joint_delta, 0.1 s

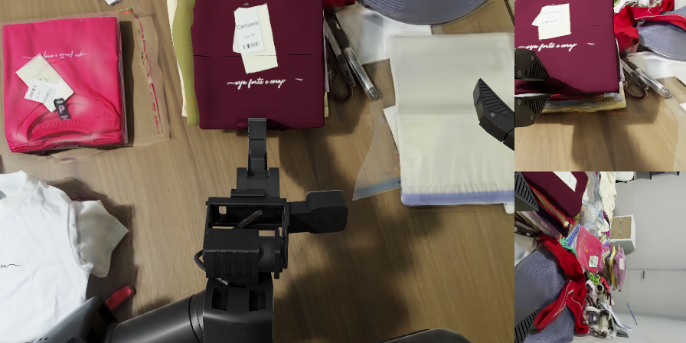R joints 31 -9 -53 -160 -38 55 32, 379 -337 226, 93 27 -26, 28 -96 0, 108. L joints -27 25 -74 -128 -99 62 -80, 407 -22 80, 78 -21 -58, -56 16 -81, 16. Camera 190 39 860, 20 -5 -98, -27 -96 0

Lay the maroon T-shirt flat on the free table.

L506511487466453502505484
